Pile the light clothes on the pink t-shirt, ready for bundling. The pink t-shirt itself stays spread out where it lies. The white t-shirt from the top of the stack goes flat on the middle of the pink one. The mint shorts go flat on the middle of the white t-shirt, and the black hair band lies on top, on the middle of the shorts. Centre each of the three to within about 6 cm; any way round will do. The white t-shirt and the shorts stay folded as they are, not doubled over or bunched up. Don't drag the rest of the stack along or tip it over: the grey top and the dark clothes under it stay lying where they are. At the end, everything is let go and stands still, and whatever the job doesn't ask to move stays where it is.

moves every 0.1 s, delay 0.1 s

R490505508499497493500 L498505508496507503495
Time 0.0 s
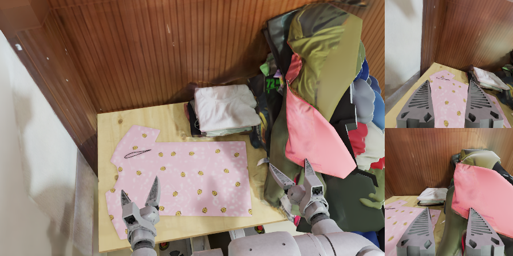C558 R589768377485536592599501516120e579729218 L459771357484538591592472528119e498731200

R480509515499493486500 L496510515493513507495
R473508520500491483493e544535512 L499507523493516508491e438545526
R473508521500492483494e544538519 L500506524493517507494e430540532
R472509521499491483495 L498509524492517508491
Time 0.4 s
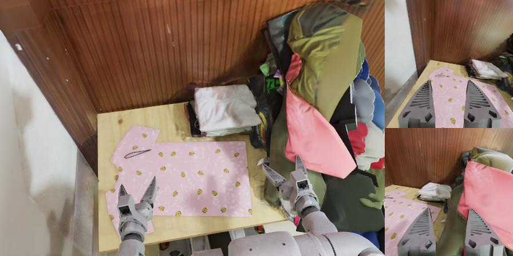C558 R581773383485541590594480526112e589738223 L457776363498548588598483512108e481742208

R474508521499491483500 L498509524492517509494
R474508522500491483494 L497508523493517509491
R475508522500491483500 L495509522492516508494
R476508523500492482495 L494510521491516509492
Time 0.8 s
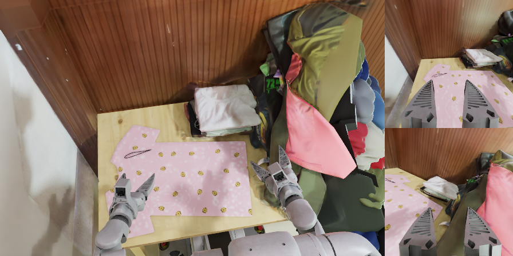C558 R570778390484547587583459538105e601753238 L456781371512559580599494490096e454748224

R477507524500492482500e514533559 L493509521492516509495e431474540
R480507526500491483495e507528559 L494510520492517509491e436463539
R480507526500491484500 L490511520492516510494
R483507527500491483494 L492509521492516509492
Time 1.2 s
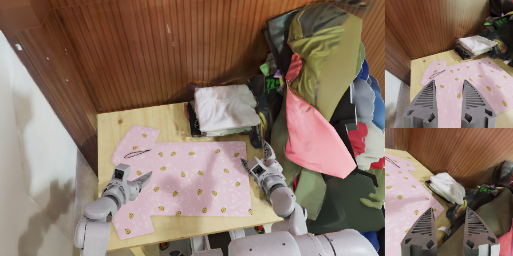C558 R560784398485553584565442549098e607764259 L455787378522570568595502468084e430737241

R485507529500491483500e499513552 L490508521492516509494
R488507531500491483494e489509540 L489507522492516510491e463444548
R482511527499490485500 L488507523493516510494e471441550
R485511528499490485494 L486505523493516510492
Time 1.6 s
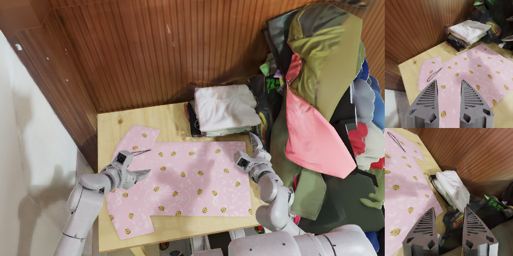C558 R554789408487558581543430557089e607769278 L454793384528581552584506446073e416720260

R488510530499489484500 L486503524493515510494
R489510531499489484494e490501531 L484497528495515510491
R490510531499489484500e489500529 L482490535497515510494
R488513529498489485494 L485487537497515509492e504498551
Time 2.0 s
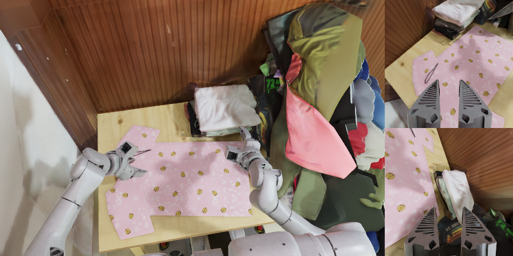C558 R549795419488563577517425564080e606769293 L450802388527591532568506427061e412707281

R490511531499489485500 L492487538497515507495e508501551
R491514531499490487500 L498495533495515506491
R494515531499491489500 L496497532495515507494
R497508519500495494500 L497500531495514506491
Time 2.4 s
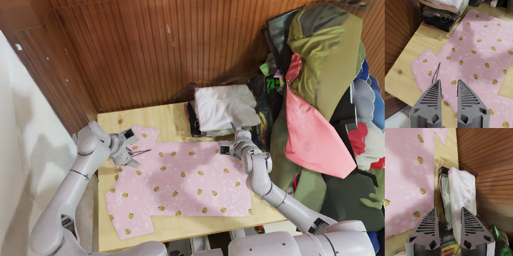C558 R546802430489567573494426567076e605768303 L446804398522596518550504414049e416706301

R499500508 L498504529495514505494e520487549
R498500501 L498510527495513505494e523484547
R498500500 L495506529498510505500
R498500500 L498503520499506503500
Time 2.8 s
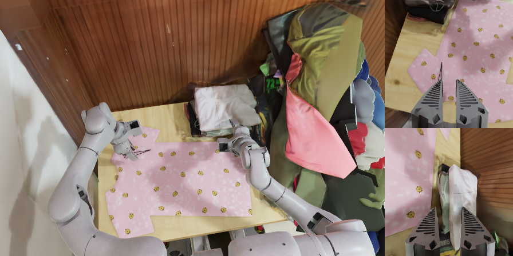C558 R546802432490567574492426566076e604767306 L443810407516598506534501406041e424703318

R498500500 L501508511499503500500
L500511509
Re505498505 L500513507e509493512
Re506498506 L501510505e508490511
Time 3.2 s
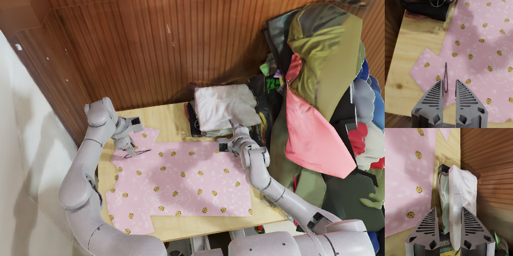C558 R545803432489567573491426566076e605767307 L444815409516599504532498405041e429702325

R503498502 L497501510
L499502508
L500505504
L500506503
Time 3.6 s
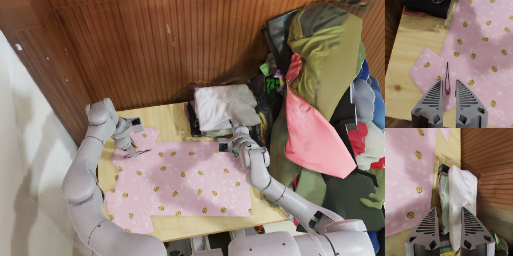C558 R545802432489567574492425566076e606767307 L443816412516599505532500405041e431700328

L500506502e506493507
L500506501500501501500e506491508
L498498508
Re504498505 L500498505
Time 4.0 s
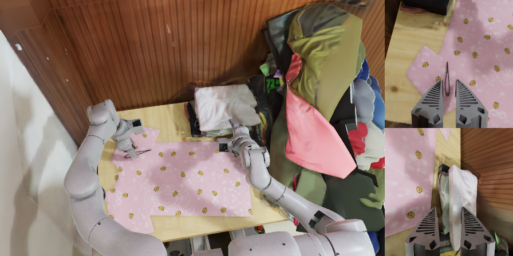C558 R545802432489567574492425566076e606767308 L442819412515599505531500405041e433699330

Re504498505
R501498502
hold
hold
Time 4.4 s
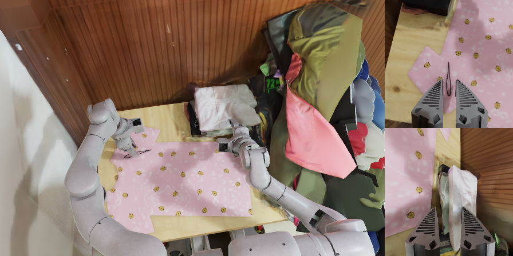C558 R545802432489567574492425566076e607766309 L442819412515599505531500405041e433699330

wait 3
L500502501
L500504501
L501505500
L501506499
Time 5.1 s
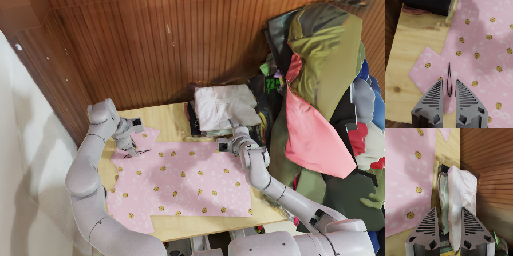C558 R545802432489567574492425566076e607766309 L442819413515599505531500405041e434699331

L501507499e506497505
L501506499e506496506
L499500504
L500502502
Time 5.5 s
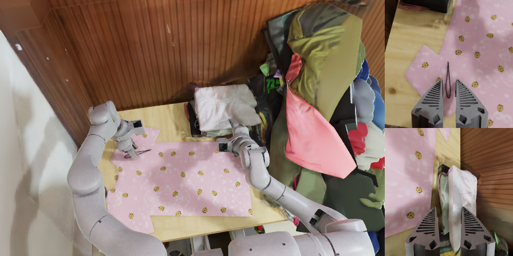C558 R545802432489567574492425566076e607766309 L443821413515599505531500405041e435699332

L500504500
L501506499
L501507499
L501506499e506498505
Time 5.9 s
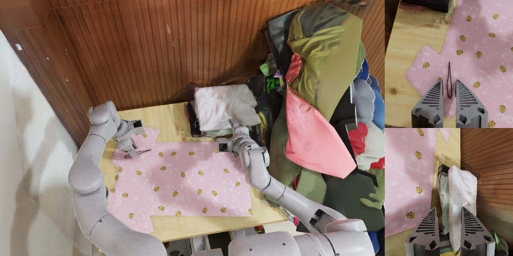C558 R545802432489567574492425566076e607766309 L443823413515599505531500405041e436699333

L501506499e506498506
L500500500
L500500500
hold
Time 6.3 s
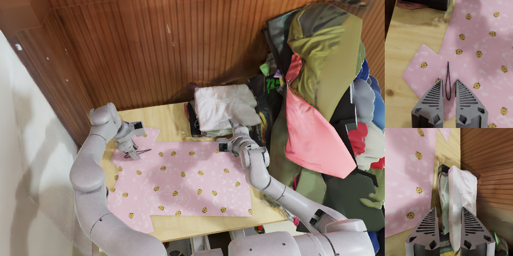C558 R545802432489567574492425566076e607766309 L443824412516599505531500405041e437699333

hold
L499501499499500500483
L499501499499500500483
L500502499500500500476
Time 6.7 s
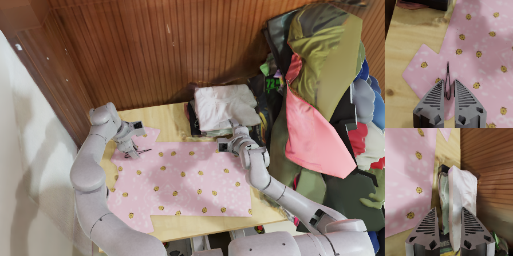C558 R545802432489567574492425566076e607766309 L443824413516599505531500405022e437699333

L501502499500500500485
L499501499500499500495
hold
hold
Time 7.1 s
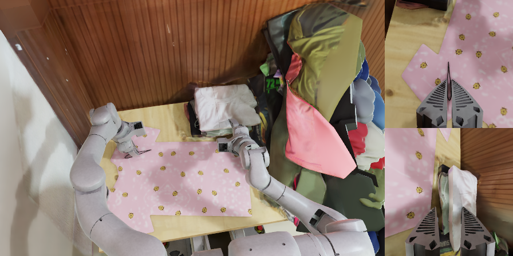C558 R545802432489567574492425566076e607766309 L443824412516599505531500405010e437698333

hold
L500494500
L500488500
L500476501
L500467501e493478496
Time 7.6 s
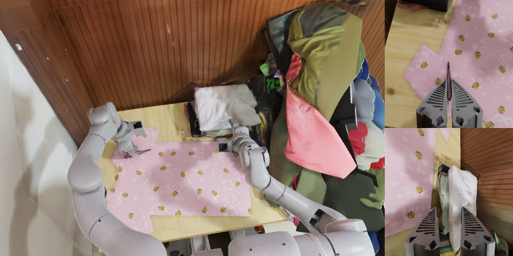C558 R545802432489567574492425566076e607766309 L443821412516599505532500405010e435696332

L499476502e496483498
L499486505
L500496502
L500498501
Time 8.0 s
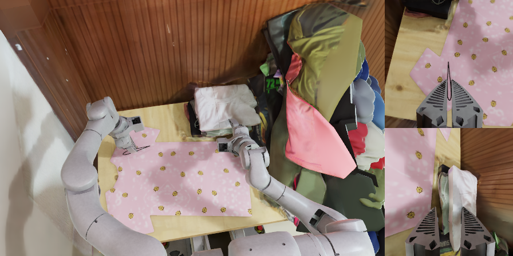C558 R545802432489567574492425566076e607766309 L443815412516599505532500405010e434692331

L500498501
L501498501
L501498501
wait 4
R500502500
R500505500500499500500
R500506500
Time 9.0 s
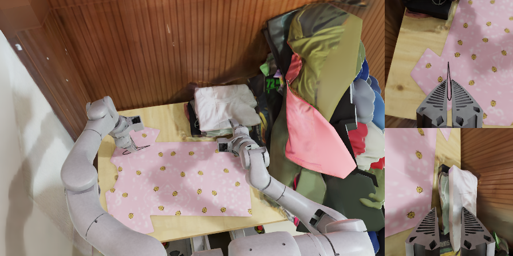C558 R545802432489567574492425566076e607766309 L443815412516599505532500405010e434692331

R501507499
R501506500
R501507500e504499502
R500500500
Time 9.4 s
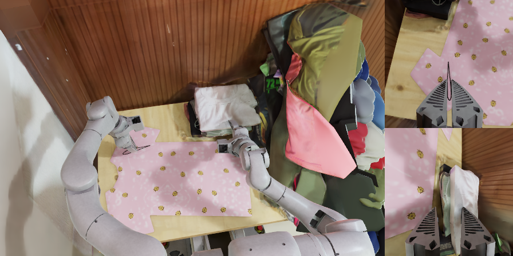C558 R545805432488566574491425566076e608766308 L443815412516599505532500405010e434692331

R500500500
hold
hold
R500502498501500500500
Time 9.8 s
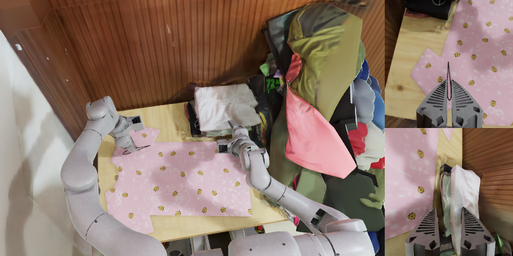C558 R545805432489567574491426566076e609766308 L443815412516599505532500405010e434692331

R500503496502500501500
R501504491504500501500
R502503487505500501500
R502502487504500500486
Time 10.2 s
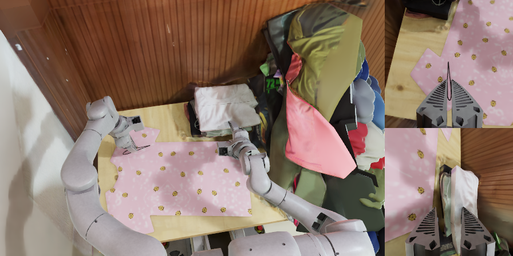C558 R545805430488562577492422562076e610767305 L443815412516599505532500405010e434692331

R502500489504500500486
R502497493503500500477
R501496496502500500484
R500494501501500500476
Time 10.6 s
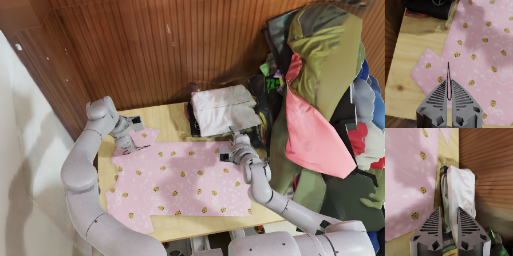C558 R545803428487558580493419558043e612767300 L443815412516599505532500405010e434692331

R500493503500500500484
R500492505500500500477
R500490506500500500485
R501493504500500500484
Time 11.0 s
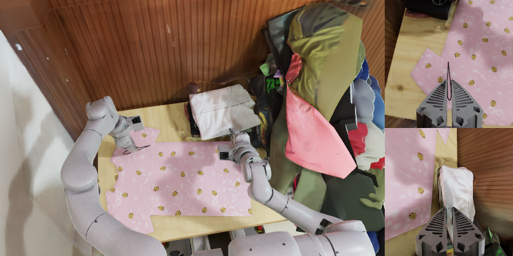C558 R545801429487559580493419558013e611767302 L443815412516599505532500405010e434692331

R501495503501500500488
R501497502501500499489
R501498502500500499489
R501498502
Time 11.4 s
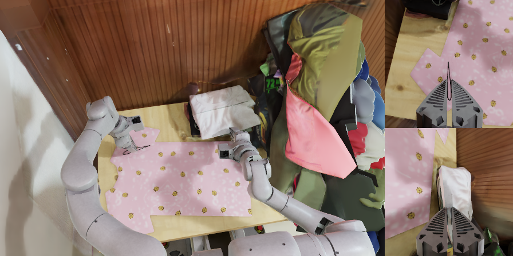C558 R545800430487559580493419558012e611767302 L443815412516599505532500405010e434692331

R500496502505500501490
R500494502509500501490
R501500497504500501490
R501503496
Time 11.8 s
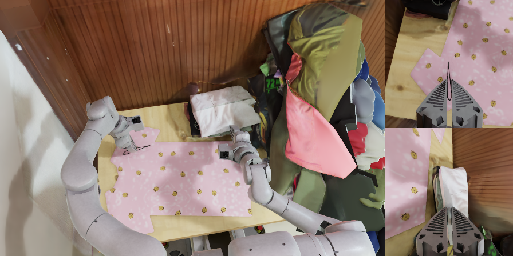C558 R545798430487552584493415552012e612767300 L443815412516599505532500405010e434692331

R500501499
R501501500
hold
hold
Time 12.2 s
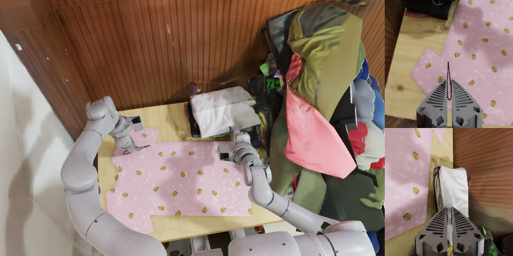C558 R545798430486553584494415552012e612767299 L443815412516599505532500405010e434692331

hold
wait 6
R500494500505500500490 L499486497500501499500
R500487500509500500490 L497471494500501498500
R499485499510500500490 L494463494501499497500
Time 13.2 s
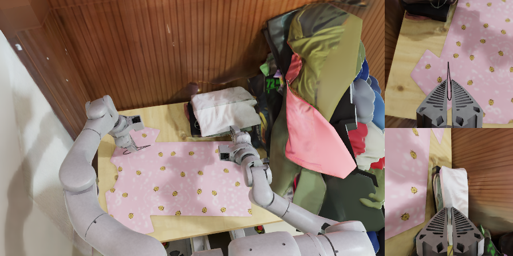C558 R545796431487548587494412547012e613768297 L443809411517598505530499405010e432690329

R499491498506500500490 L494477496
R499483498506500501490 L492472491501499498500
R499470500509500501490 L491460484501499496500
R497462499508500501490 L484457476502499496500
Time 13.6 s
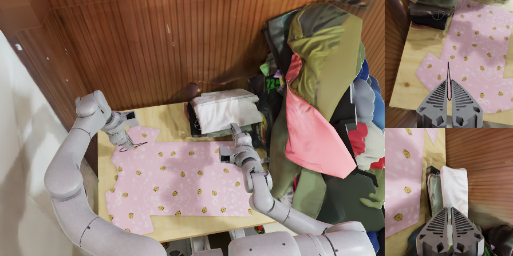C558 R546788431486538591496408538012e613768294 L442796407522597506530499405010e425683321

R494461498505500500490 L479463468502499497500e476476459
R492463500 L479473466501498497500e480480461
R492466501 L481474475502499498500
R492470501 L485481474
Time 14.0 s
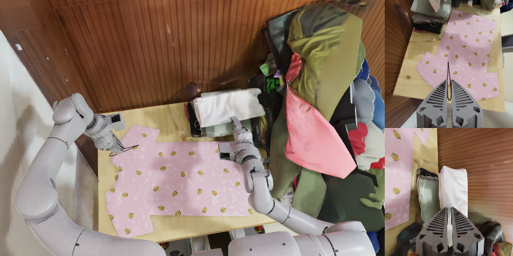C558 R544776430487536592495407535012e613768296 L435784394526596507530499405010e417676307

R493478501 L489490482501499499500
R495487501e495501500 L490493485
R497494501e497501497 L491493484
R499496501 L491493485500500499500
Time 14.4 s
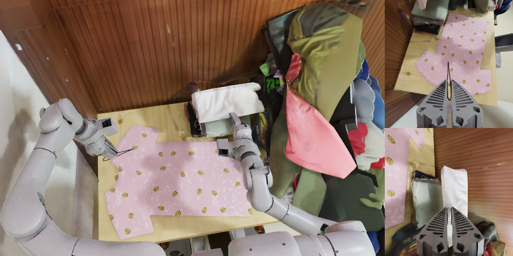C558 R542771430486535593496406535011e611768298 L431780388526596509531500405010e414675299

R499496501 L492495487e498492489
R499496501 L493496490e499491492
R500496501 L496487500
R500497501 L497493498
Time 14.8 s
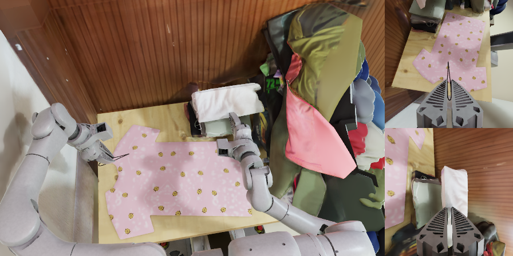C558 R542771430486535593496406535011e611768298 L429778384527596509530500405010e413673295

R500498500 L497499494
L496499494
L497499494500500499500
L497499494e501493497
